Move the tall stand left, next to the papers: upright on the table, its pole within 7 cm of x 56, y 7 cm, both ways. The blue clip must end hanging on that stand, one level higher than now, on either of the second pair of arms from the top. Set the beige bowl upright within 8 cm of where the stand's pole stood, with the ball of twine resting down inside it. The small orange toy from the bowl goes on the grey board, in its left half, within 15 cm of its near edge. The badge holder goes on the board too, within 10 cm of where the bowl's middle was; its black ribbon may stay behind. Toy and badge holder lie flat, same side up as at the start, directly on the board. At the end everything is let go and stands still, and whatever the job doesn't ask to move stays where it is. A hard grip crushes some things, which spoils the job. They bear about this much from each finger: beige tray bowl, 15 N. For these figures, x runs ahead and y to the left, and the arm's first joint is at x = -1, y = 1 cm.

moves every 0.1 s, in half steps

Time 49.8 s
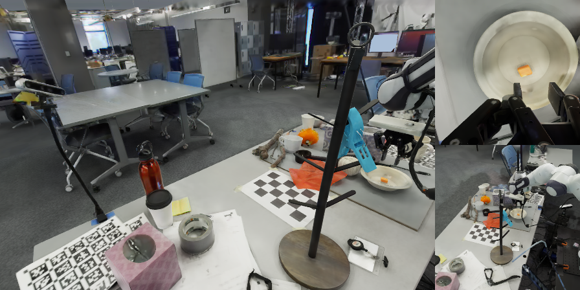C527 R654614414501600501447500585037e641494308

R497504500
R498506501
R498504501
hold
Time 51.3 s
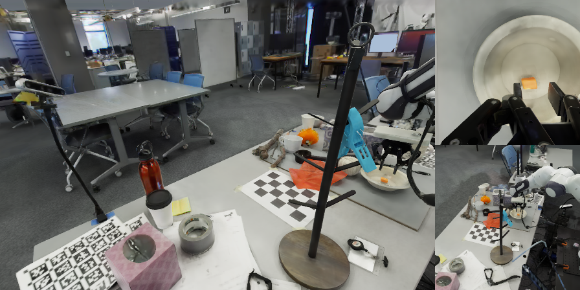C527 R654624412498600497428501569037e644499311

R517566513507464495500
R512556513507476495500
R510544515507484495500
R508536514505488494500
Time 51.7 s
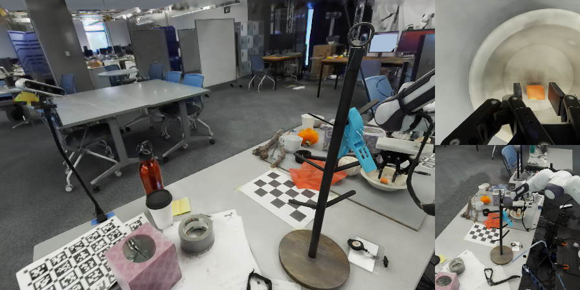C527 R655632412498600498422500563037e645504313

R508524514504490495500
R508514514504492495500
R509506513505492497500
R510504510505492497500
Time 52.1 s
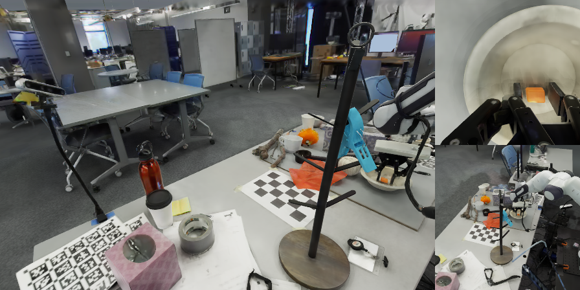C527 R655634413498600498422500562037e645506314

R509502509505492497500
R509502509504492495500
R507502507504494495500
R503502505503496498500
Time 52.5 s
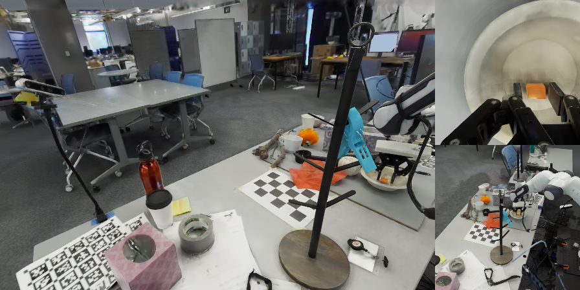C527 R655634414500600499420501560037e646506314

R502504503
hold
hold
hold
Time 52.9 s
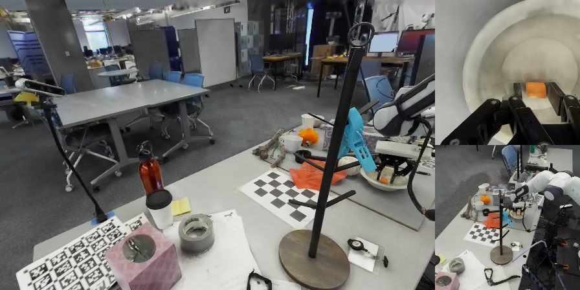C527 R656635414500600500420500559037e646506314

hold
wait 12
R499498498500500500463
R499498498500500500463
R499498498500500500465
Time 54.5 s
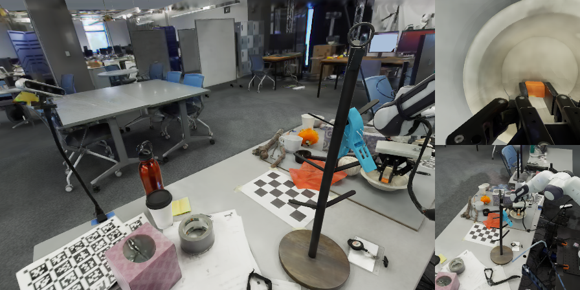C527 R656635415500600500420500559023e646506314

R498500497500500500476
R499500496500500500479
R499500496500500500479
R499500496500500500479
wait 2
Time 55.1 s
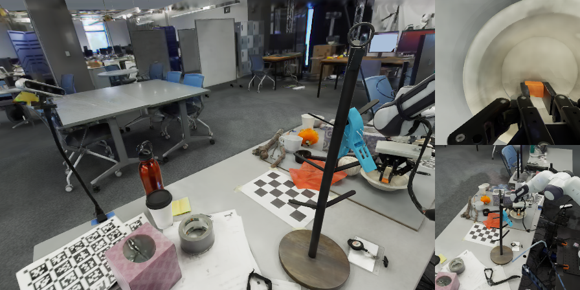C527 R656635415500600500420500559021e646506314

hold
hold
R499470496
R499440498
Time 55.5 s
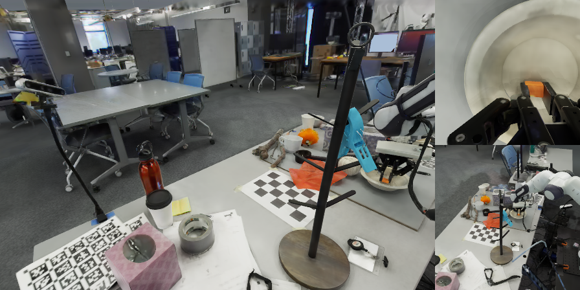C527 R656634414500600500420500560021e646505314

R497416482499502498490
R496398464499504498490
R491418423496510498490
R490444389496516498490
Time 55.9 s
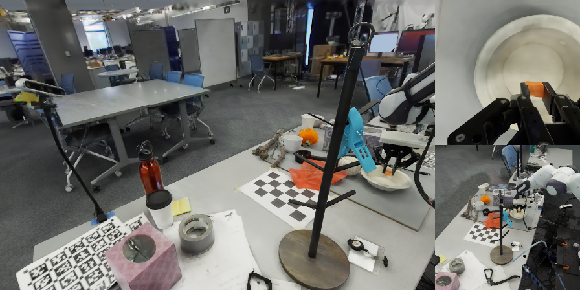C527 R654624410499600501420499560021e645495310

R489468368496520498490
R490484359498522497490
R490488359500524497490
R491488364502526499490
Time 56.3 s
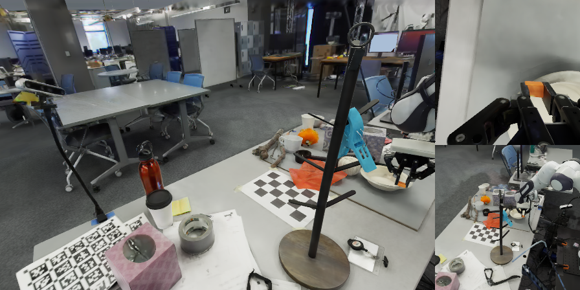C527 R651623391500600498425501566021e641483302

R496502397502522499490
R501516433503518500490
R506530471504516499490
R508540497504512499490
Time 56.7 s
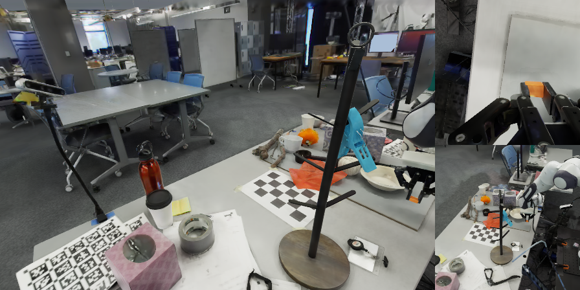C527 R650627377501600498428502569021e640478298

R505542511504510499490
R504546522503508500490
R506544525503508500490
R508540531504508502490
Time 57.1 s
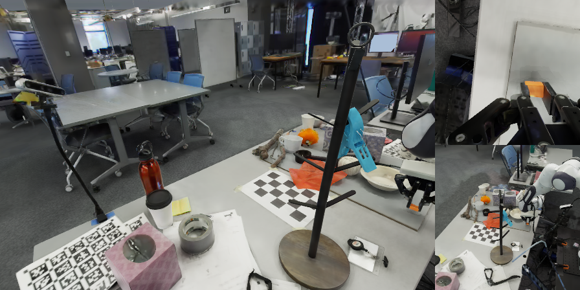C527 R650632375501600498429502570021e639481300

R508528536504508502490
R507516537504506502490
R505510538504506502490
R504506536504506502490
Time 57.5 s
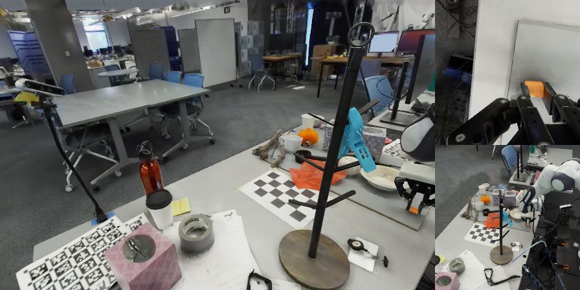C527 R650634375501600498429502571021e639482301

R504506536504506502490
R506506535504506502490
R505508531
R504508522
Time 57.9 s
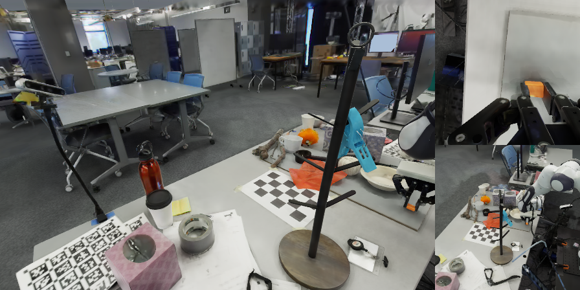C527 R651635379500600500431500572021e639483302

R501506512
R497502502
R496498498
R497498495
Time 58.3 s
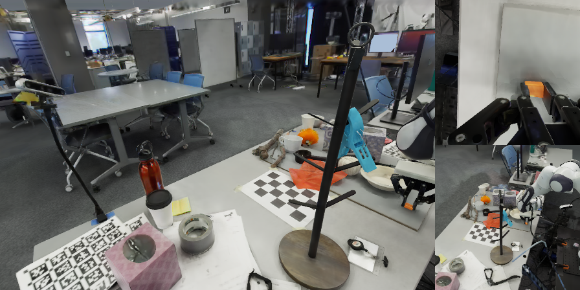C527 R651635380500600500431500573021e639485303

R498498494
R498498494
R498498494
R498498494
R498498494
R498498494
R498498494
R498498494499498498514
R498498494499498498511
R499498496499498498511
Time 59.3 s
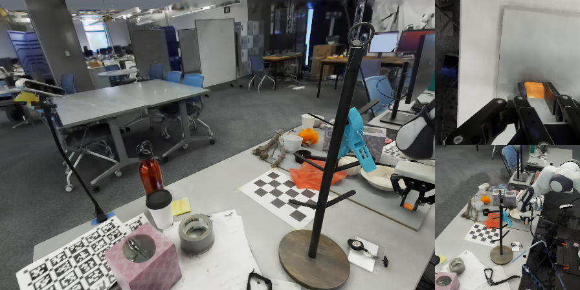C527 R650635380500600499431500573029e639485303

R500498497500500500505
R506496501
R506496501
R506496501
R506496501
R506496501
R506496501
R503496500
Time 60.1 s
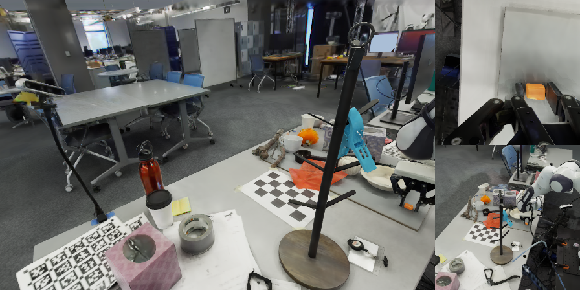C527 R651636379500600499431501573032e639484302

R501470502
R501446502
R502414506502502499500
R505394507500504497500
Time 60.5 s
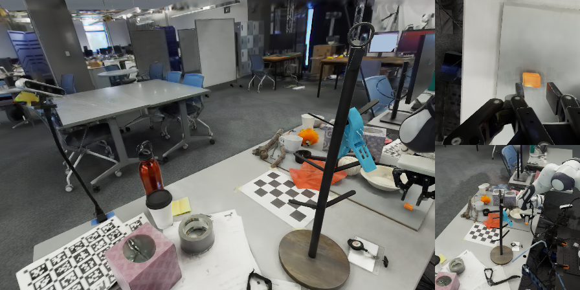C527 R652629381500600501431499573032e640481300

R522406541501516492510
R538426574503528488510
R556462610506536484522
R566492637508540480514
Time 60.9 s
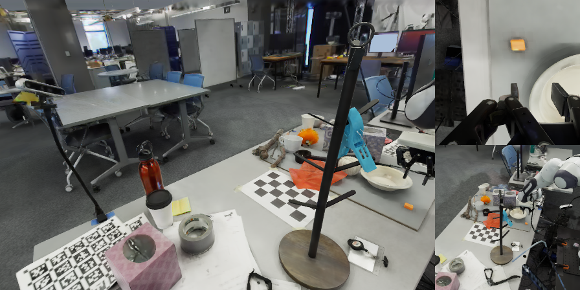C527 R658615391503600505440498580048e640478298

R573516657508540477513
R574534669507540475500
R575550650505536477500
R576558630505532479500
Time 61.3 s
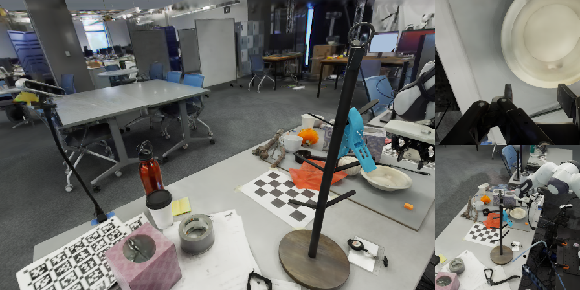C527 R669615410513599508457498590056e640489305

R564558592503524483500
R549552566501516487500
R526540543499510491500
R508526529498506494500
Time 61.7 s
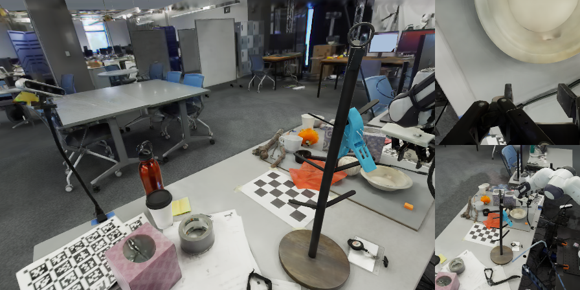C527 R677621418517598508463499593056e642500311

R498518521498504494500
R496512515498504494500
R497512512498504494500
R498514511498504494500
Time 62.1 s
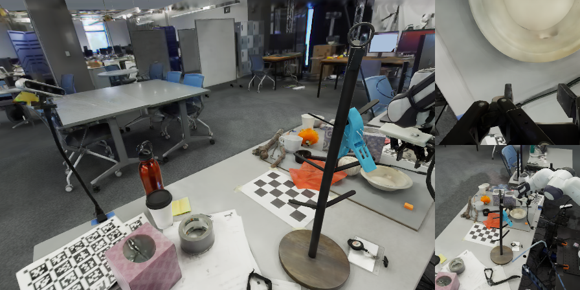C527 R677621419518598508464499593056e642502312

R498514511
R499512508
R500506507
hold
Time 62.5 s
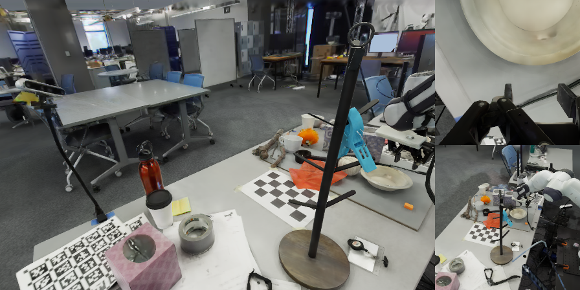C527 R676623420520598507465501594056e642504313

R501496502
R499494498
R499496496
R499498496
R498498494
R499498496
R498498494
R498498494
R498498494
R498498494
R499498496
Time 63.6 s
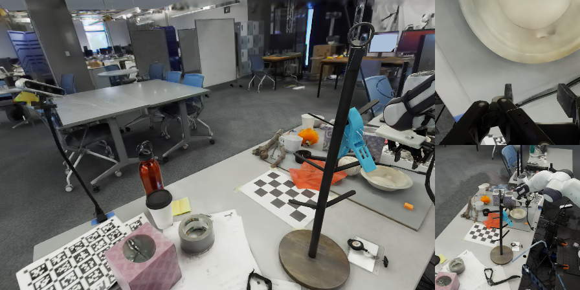C527 R677623421521598507465501594056e642505313

R498496497
R498496497
R496496498
R496498498
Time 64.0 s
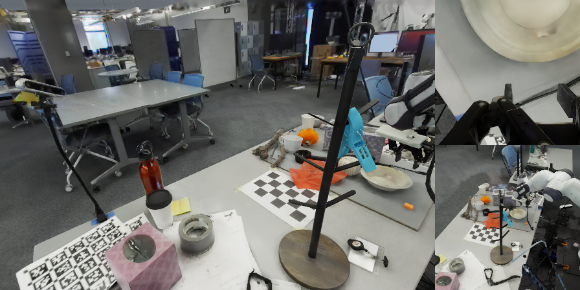C527 R677622421521598507466501594056e642504312

R496500498
R497502500
hold
hold
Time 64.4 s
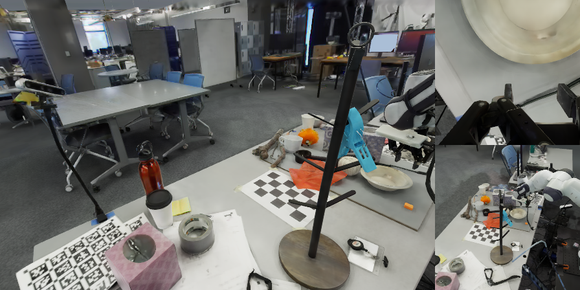C527 R676622420520598507466501594056e642504312

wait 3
R495502511504488495500
R492502520505478489500
R490514527508470484500
R489526530510468483500
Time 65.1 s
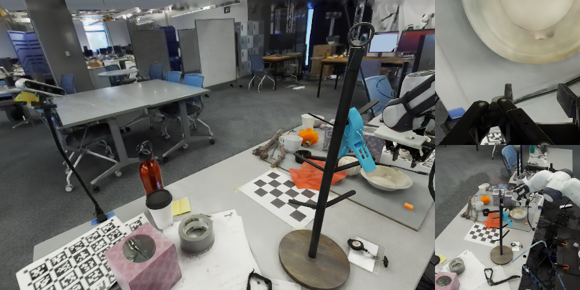C527 R675622422523597510457501590056e641504312

R494548522508476487500
R500568514506486491500
R497562507504492495500
R491550501502494496500
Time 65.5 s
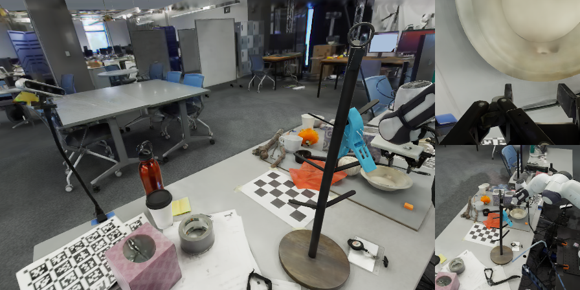C527 R673629422526596513451502587056e639507312

R482530498
R478514496504498499500
R466508483502498503500
R456506470499500506500
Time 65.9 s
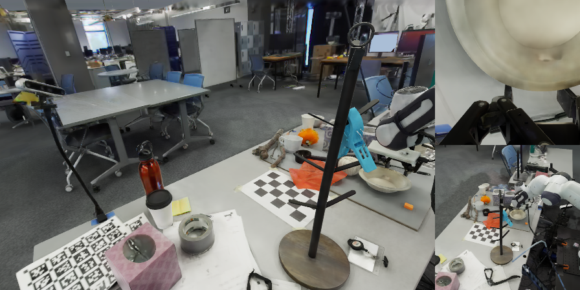C527 R669632420525596513449502586056e637508312

R441502456498502511500
R430498447498502514500
R422496443496504515500
R420494439494504516500
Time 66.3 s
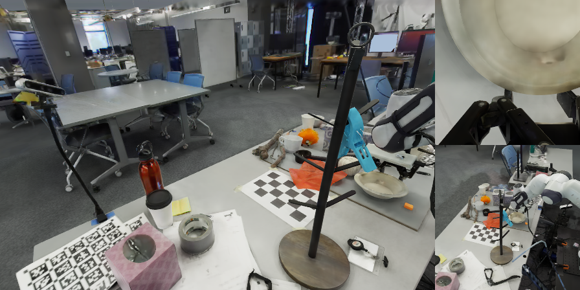C527 R659633413520597510447502585056e634503310

R419494442494504516500
R419496445496506518500
R422496450494506516500
R427498454494506516500
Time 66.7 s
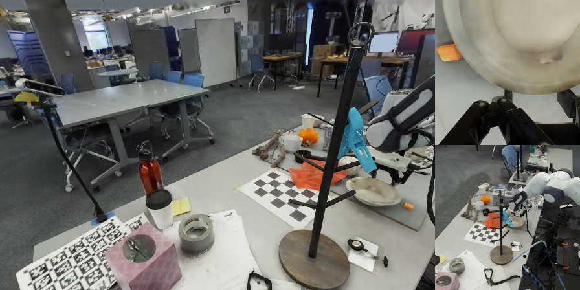C527 R645633405513599506447502585056e632498307

R431498458495506513500
R433498462493508515500
R433500464493508515500
R432500467493508515500
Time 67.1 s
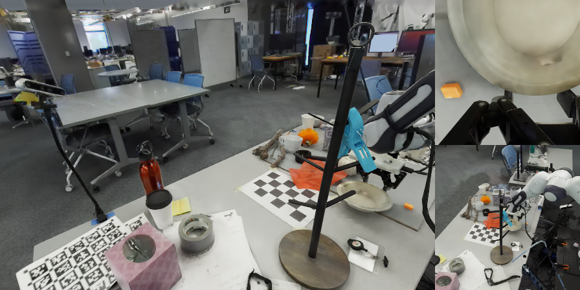C527 R634633400507600504446501584056e630495305

R433502469492508513500
R435502471492510513500
R439502473493510510500
R443502475493510510500
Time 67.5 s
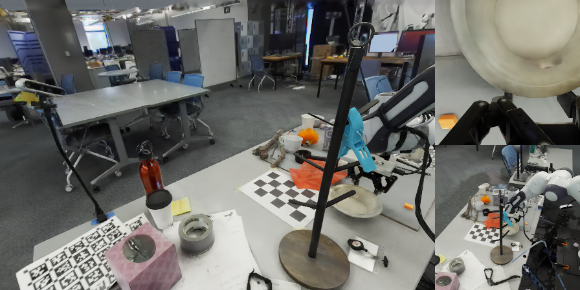C527 R623633395502600501445500584056e629494303

R447502477494510509500
R449504480494510509500
R458504483494510509500
R466502487493510507500
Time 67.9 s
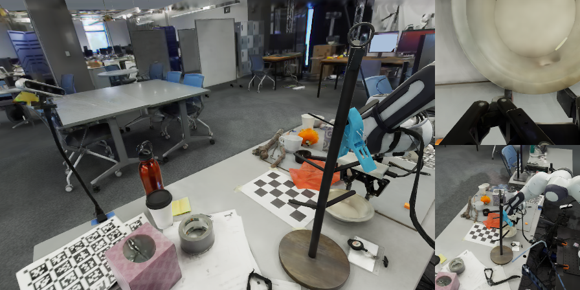C527 R615634392498600499445500584056e628494303

R481502494495512506500
R492500499495512503500
R497500502497512502500
R501500504498510501500
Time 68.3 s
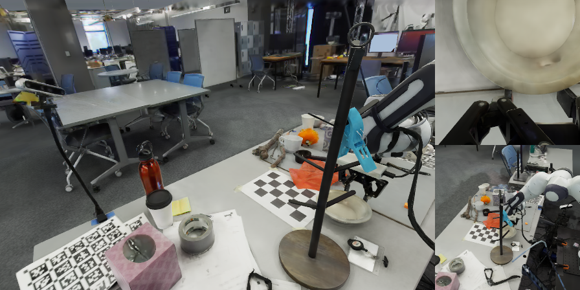C527 R614634391497600498446500584056e628494302

R501500504498510501500
R501502504498510501500
R501502504498508501500
R502502506
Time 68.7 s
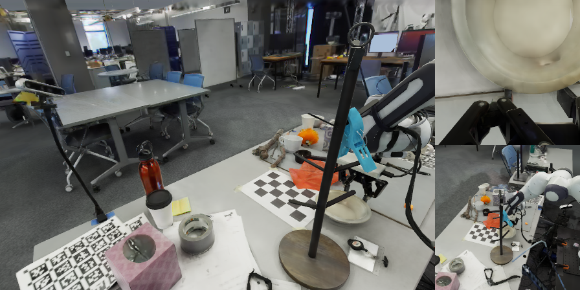C527 R613634391496600497449500586056e628494302

R503502508
R503502505
R502504503
R501506502
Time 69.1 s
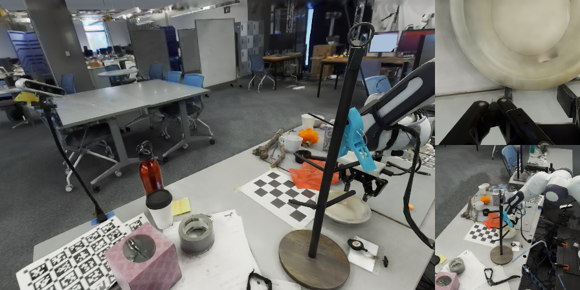C527 R613633392496600497450501586056e628494302

R501506502
R501506502
R502506503
R501504504
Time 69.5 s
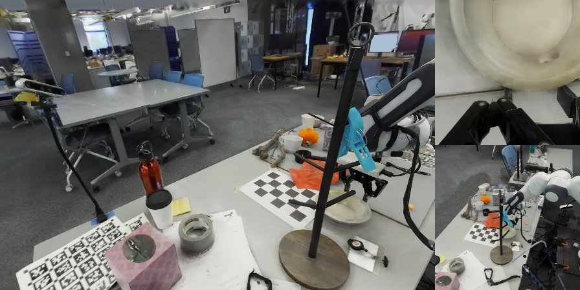C527 R614634391496600497449501586056e627494302

hold
hold
hold
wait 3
R512484506
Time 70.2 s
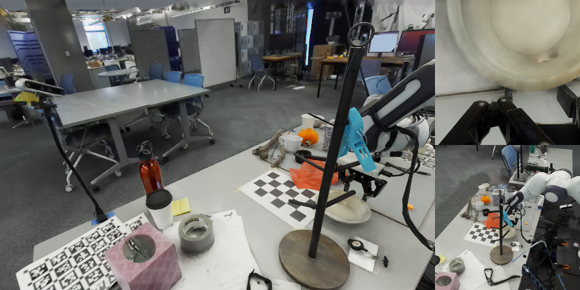C527 R614634392496600497449501586056e627494303

R525468514
R530436521506490501507
R527406525510480500507
R529386533514466500513
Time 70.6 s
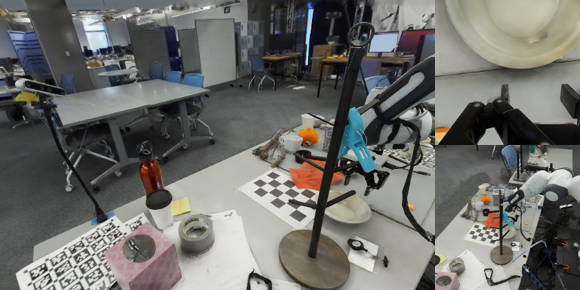C527 R617627398497600501447497585064e629492302

R532378541519456499508
R545402556522446496513
R555432574527440496506
R565462591530438493515
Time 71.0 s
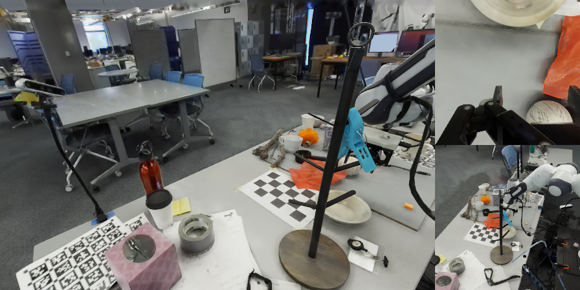C527 R622613409497599512429489569078e633487301

R562482603533436494510
R552492603531440495508
R542498600528446495500
R528502581522458496500
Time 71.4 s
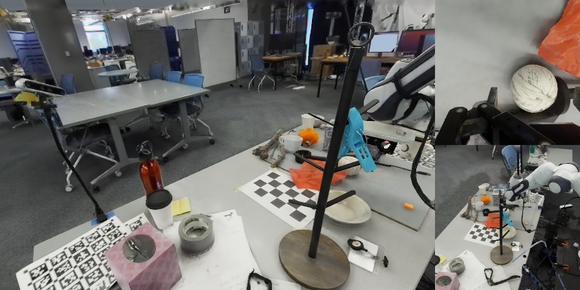C527 R631611422494597524414483547087e640489305

R515502563517468496500
R505502541512478496500
R497500527510484497500
R496498518509488499500
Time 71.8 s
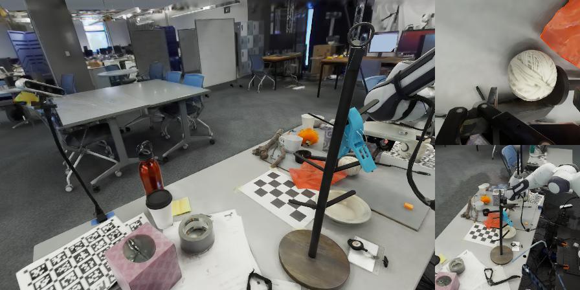C527 R633612427493596527410482540087e643492308

R497498512506490498500
R499496513506490498500
R501496512506490498500
R501498509504494499500
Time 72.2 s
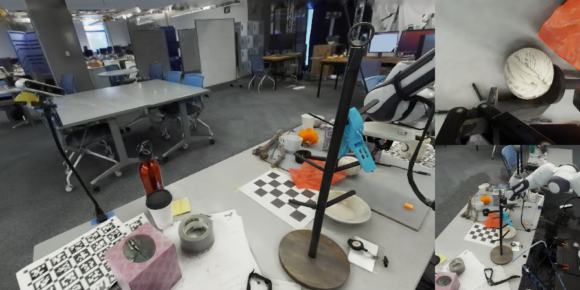C527 R632611428493596529409482537087e643492308

R503500505
hold
hold
hold
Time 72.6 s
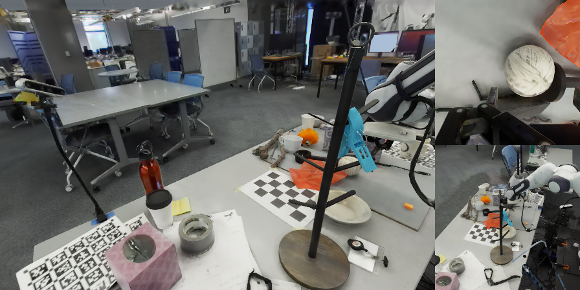C527 R633611428492595529408482536087e644492308

hold
hold
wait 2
R498508501498490497500
R498514504497480495500
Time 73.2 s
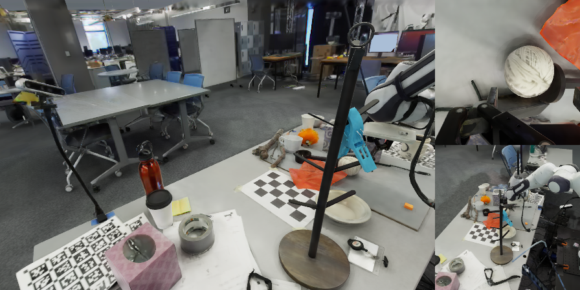C527 R633612428493595529407483533087e644493309

R497524507494468492500
R497532510491458491500
R498538511489454491500
R499540513487450489500
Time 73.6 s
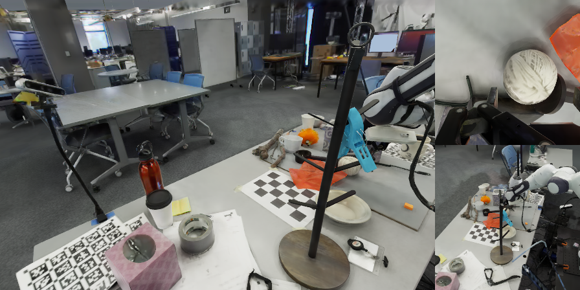C527 R632616429492596526402488514087e646497311

R498536514489454491500
R498532514489460491500
R495522511491470494500
R496516508492478496500
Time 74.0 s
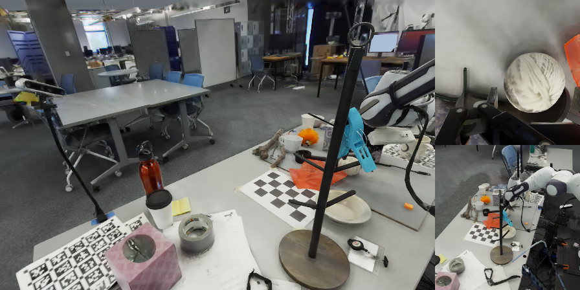C527 R632621431492597521400493496087e648502313

R495508503493486497500
R496504501494492499500
R496500498496496501500
R497500495
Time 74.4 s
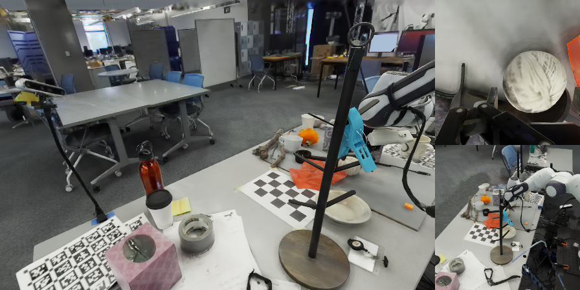C527 R632621432492598520400494492087e648505314

R498498494
R498498494
R498498494
R499500496
